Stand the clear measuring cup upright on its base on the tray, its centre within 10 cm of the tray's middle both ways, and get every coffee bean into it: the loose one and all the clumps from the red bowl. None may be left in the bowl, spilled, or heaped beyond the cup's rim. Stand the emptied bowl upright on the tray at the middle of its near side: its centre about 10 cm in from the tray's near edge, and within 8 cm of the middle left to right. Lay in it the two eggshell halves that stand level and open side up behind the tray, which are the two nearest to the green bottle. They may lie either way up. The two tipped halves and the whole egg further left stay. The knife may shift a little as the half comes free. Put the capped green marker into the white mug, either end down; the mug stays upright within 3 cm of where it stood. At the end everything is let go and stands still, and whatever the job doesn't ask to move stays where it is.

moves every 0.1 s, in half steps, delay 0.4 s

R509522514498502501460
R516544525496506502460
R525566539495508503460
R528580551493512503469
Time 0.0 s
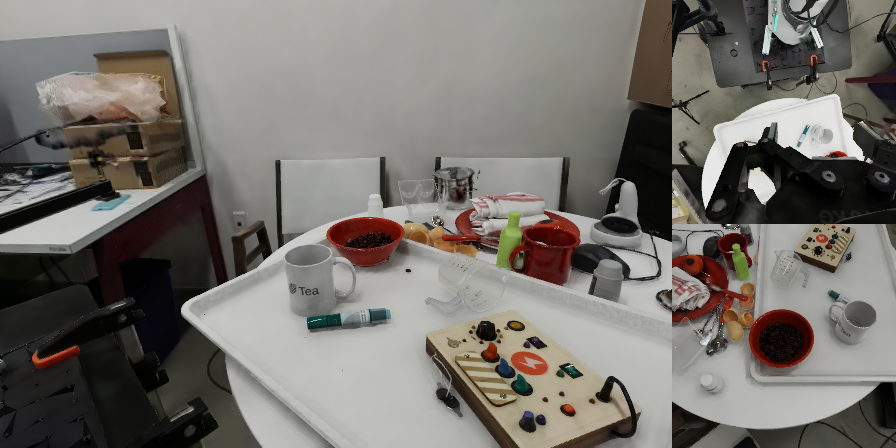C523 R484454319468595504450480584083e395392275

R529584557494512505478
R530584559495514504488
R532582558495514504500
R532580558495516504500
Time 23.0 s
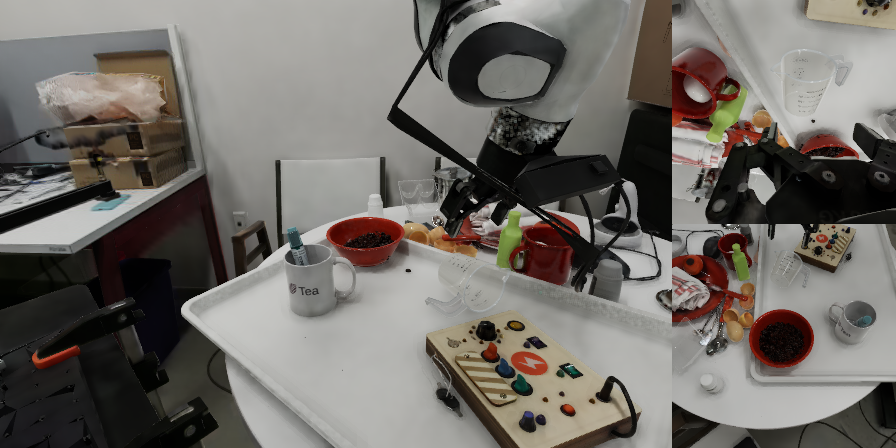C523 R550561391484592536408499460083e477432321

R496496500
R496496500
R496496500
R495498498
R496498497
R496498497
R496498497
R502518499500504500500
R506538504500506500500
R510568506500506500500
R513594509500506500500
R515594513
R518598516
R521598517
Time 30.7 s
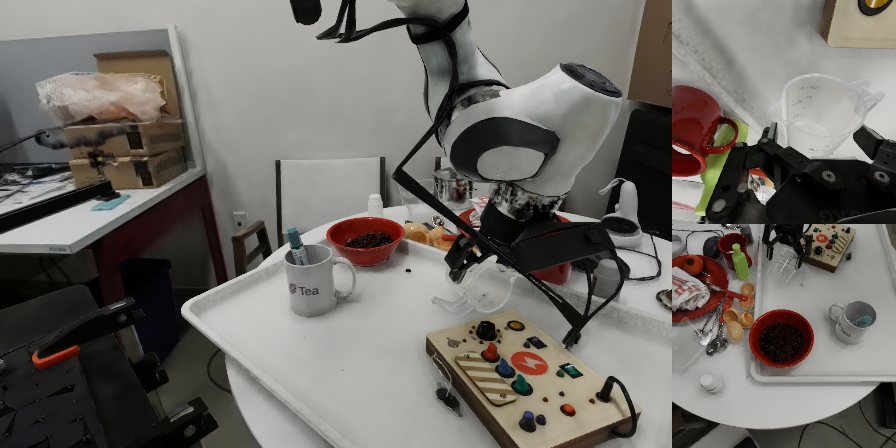C523 R554583392485591538406498467084e484449323

R501516502499500498460
R501516502499500498460
R500506500499500498460
R500506500499500498460
R500506500499500498460
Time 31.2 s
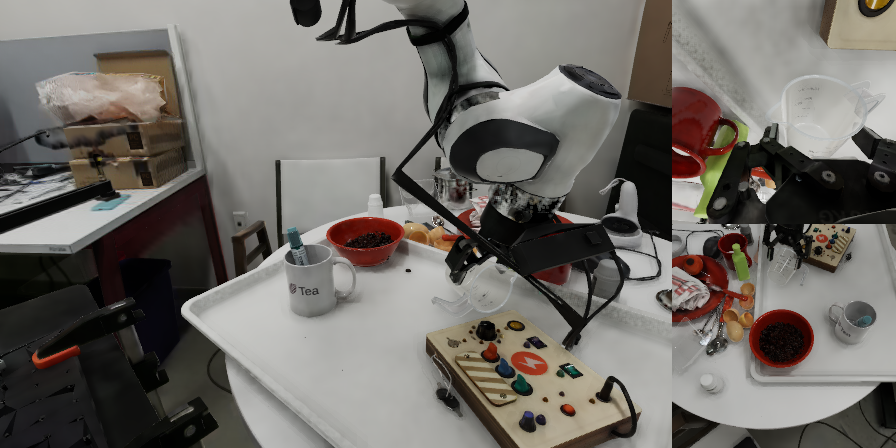C523 R554583391485592538405498467074e484449323

R500506500
R500506500
R500506500
R500506500
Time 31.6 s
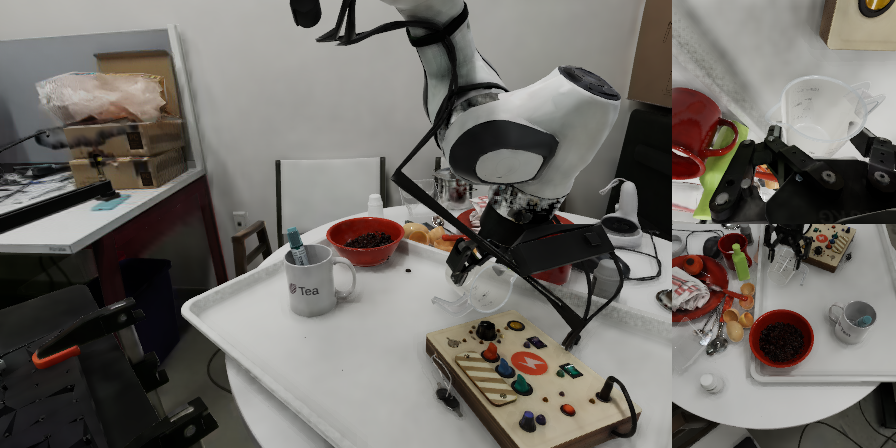C523 R554583392486592538405499467074e484449323

R500506500
R500506500
R499506498
R499506498
R499506498
R499506498
R499506498
R499506498
R499506498
R499506498499500498514
R499506498499500498510
R499506498499500498510
R497504499
hold
R502490499
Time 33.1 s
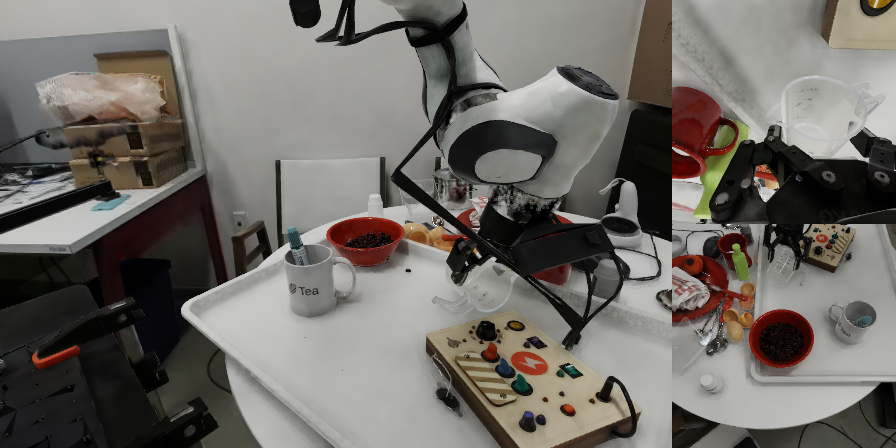C523 R554584392487592537405499468079e484449323

R504488498
R502488499
R502488499
R502490499
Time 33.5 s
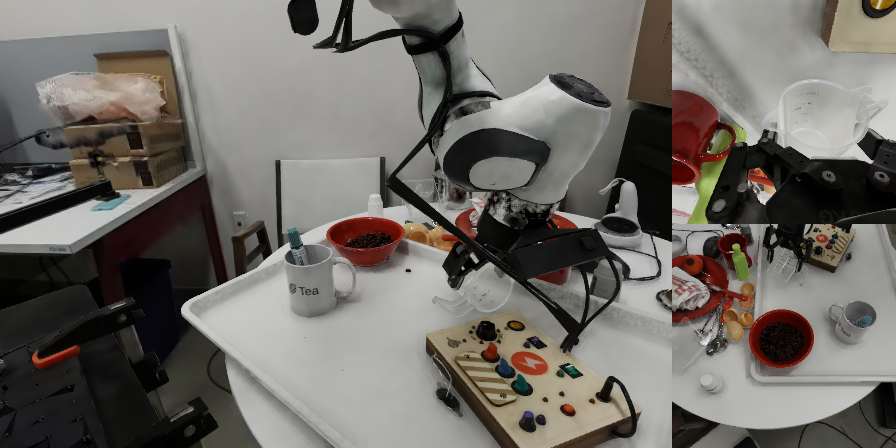C523 R554586392487592537405500468084e484450324

R499492498
R498496496
R496498497
R494500496
R496500497
hold
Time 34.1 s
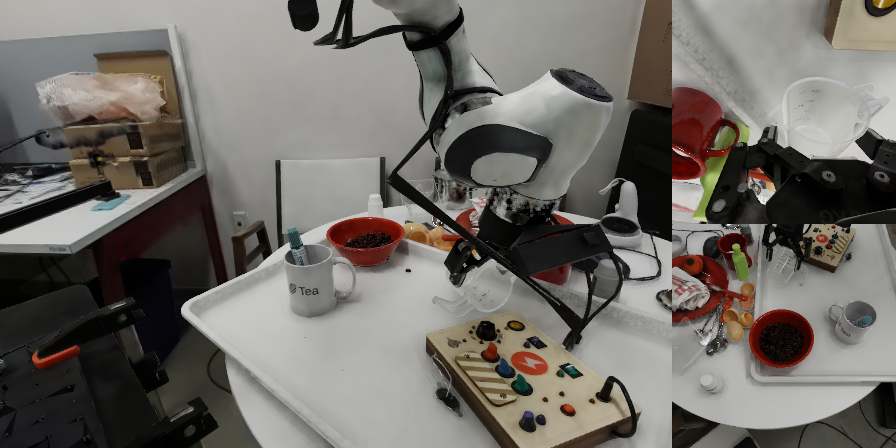C523 R554584392488592537405501468084e484450324

hold
hold
hold
R499504503
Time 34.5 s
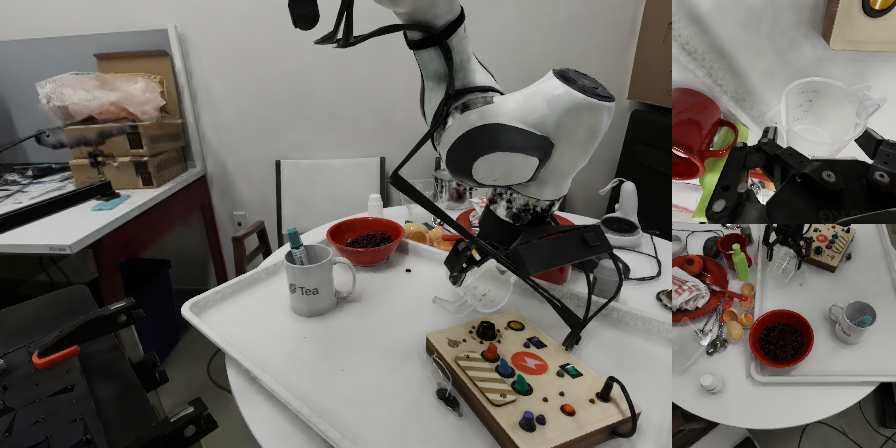C523 R554584392487592537405500467084e484449323

R498506505
R497510508
R498512510
R498512510
R498512510
R498512510
R499512507
R499512507
R503510505
R504508505
R508504503
